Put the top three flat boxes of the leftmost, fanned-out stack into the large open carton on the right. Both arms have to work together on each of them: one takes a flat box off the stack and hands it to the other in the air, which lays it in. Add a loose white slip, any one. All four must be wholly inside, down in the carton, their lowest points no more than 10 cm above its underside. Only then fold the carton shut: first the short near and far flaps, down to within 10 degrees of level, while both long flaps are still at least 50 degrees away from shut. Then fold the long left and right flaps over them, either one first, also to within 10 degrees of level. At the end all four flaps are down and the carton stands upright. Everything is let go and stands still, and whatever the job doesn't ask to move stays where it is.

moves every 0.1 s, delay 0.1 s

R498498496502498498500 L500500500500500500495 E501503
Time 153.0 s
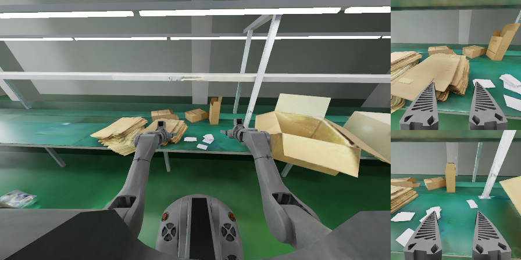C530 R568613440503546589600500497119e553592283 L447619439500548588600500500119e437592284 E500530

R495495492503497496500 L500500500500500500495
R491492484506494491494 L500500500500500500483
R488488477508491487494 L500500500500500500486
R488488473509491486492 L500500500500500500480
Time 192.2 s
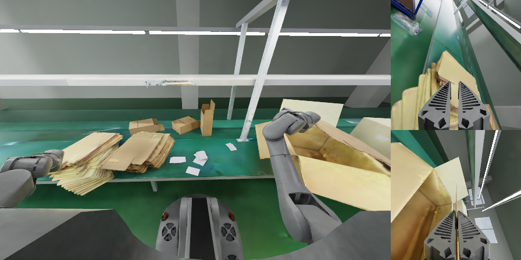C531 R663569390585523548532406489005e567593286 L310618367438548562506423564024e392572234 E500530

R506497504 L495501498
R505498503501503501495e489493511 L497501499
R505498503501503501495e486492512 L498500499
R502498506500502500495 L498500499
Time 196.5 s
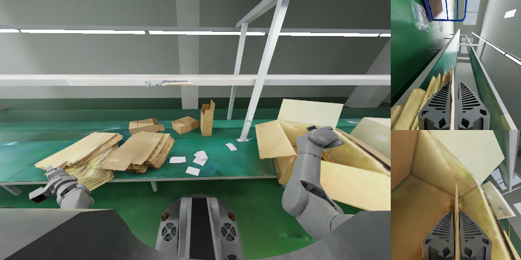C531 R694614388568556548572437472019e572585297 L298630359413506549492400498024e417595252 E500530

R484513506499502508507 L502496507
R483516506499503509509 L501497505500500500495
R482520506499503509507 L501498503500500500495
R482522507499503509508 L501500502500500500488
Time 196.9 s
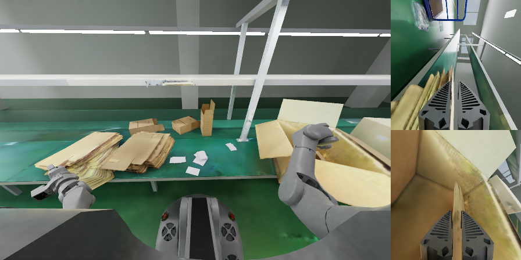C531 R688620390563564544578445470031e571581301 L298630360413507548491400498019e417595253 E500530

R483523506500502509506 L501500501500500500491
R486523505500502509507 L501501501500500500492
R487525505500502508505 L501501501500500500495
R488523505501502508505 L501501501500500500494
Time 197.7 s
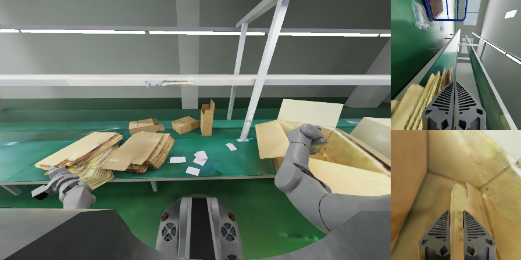C531 R679637394551575543586461467042e571576307 L298630360413507548491400498000e418595253 E500530

R492510500500501503505 L507502487499497500500
R492499501500500501500 L509503486500497500500
R490491500500500499500 L509503485499497500500
R494480495500500496500 L509502484499497500500
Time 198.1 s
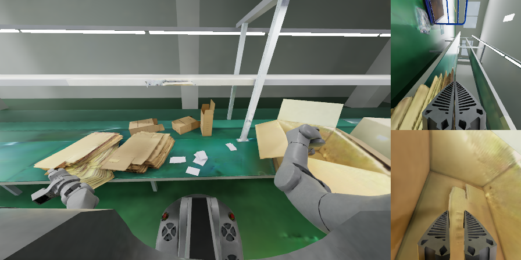C531 R677636395551575543586461467046e570577306 L301631354411507544491400498000e421597251 E500530

R494475492499499495500 L509503484500497500500
R496472490499499494505 L507503489500497500514
R497471490500500494505 L504502493499498500508
R497471489500499494500 L502501497500500501510
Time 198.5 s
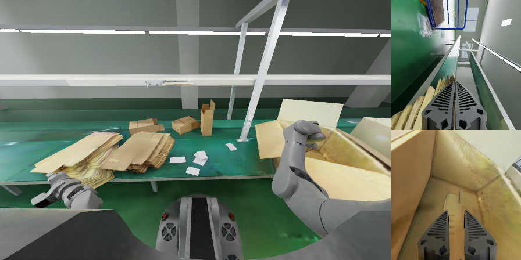C531 R675623392557570543582453468050e567580303 L304632349409507541491400498008e424598249 E500530

R496471490499499494500 L501502499500500501505
R497471490498499493500e492505495 L501504500500500500512
R496471493498497492500e490504495 L501503500500500499510
R490473499497495492505 L500502501500501499508
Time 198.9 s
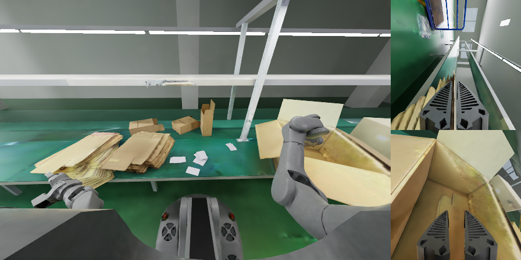C531 R674609389563564544577444471050e565583300 L304632349409507541492400498019e424598248 E500530

R490474498496494490505 L499502502500502500505
R491474498495493489500 L494501507501507500500
R491475498494493488500 L489502510501512500500
R490476500493492486500e494510487 L488501511501514500500
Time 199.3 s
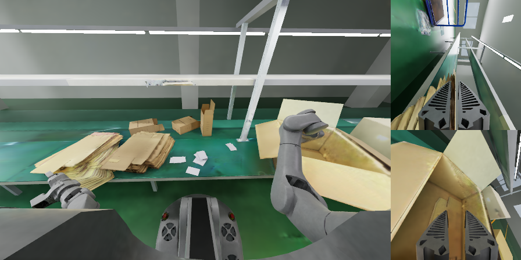C531 R670597389569557545569430482054e563586296 L302633352413506549491400498023e421597245 E500530

R489477501492491485500e493510486 L488501511501514500500
R484479504491490486500 L491500508500510501500
R485479502491490486500 L495500504500506501500
R488479501492491486500 L498500501500503500486
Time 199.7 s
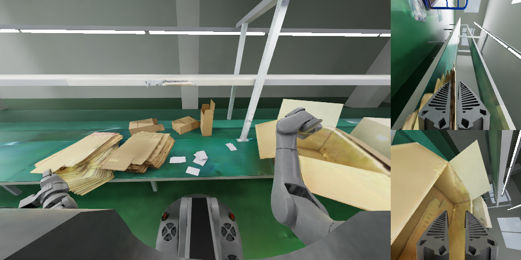C531 R665586390574547549554416499054e562590291 L299633355421505561492400498023e414594241 E500530

R490482500492492488500e495507488 L499501500500501500486
R493488500494494491500e490504493 L500501500500500500494
R491493502496495494500 L500500500501500499492
R493493501496496494500 L500499501501500500492
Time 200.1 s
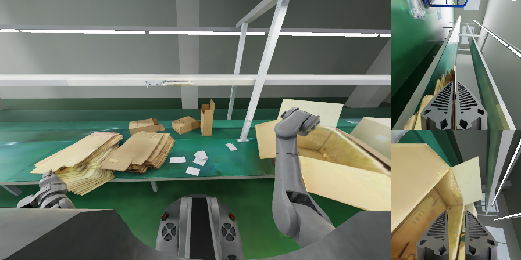C531 R662580390576540552541409511054e561592287 L299633355421506562492400499004e413593241 E500530

R493493501496496494500
R495494500497497495500e489501497
R496495499497497496500e484499500
R494499501498497498500
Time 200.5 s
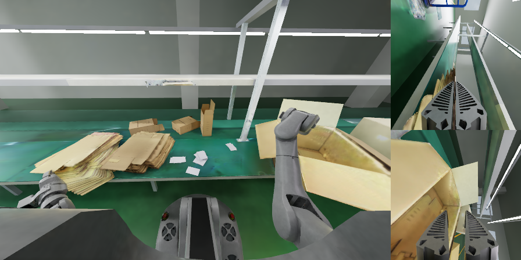C531 R660576391576536554533407517054e560593285 L299633355421505562492400498003e413593241 E500530

R496497501499498498500
R497497500498498497500
R496495500498498497500e489499500
R497498500e485497502
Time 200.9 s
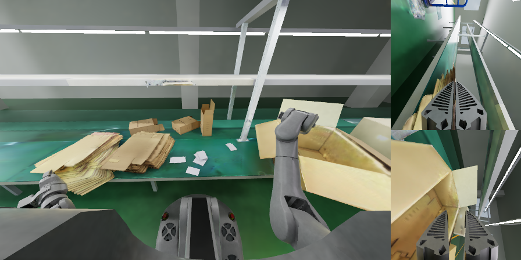C531 R660574391576534555528406520054e558593285 L299633355421505562492400498003e413593241 E500530

R496501502
hold
hold
hold
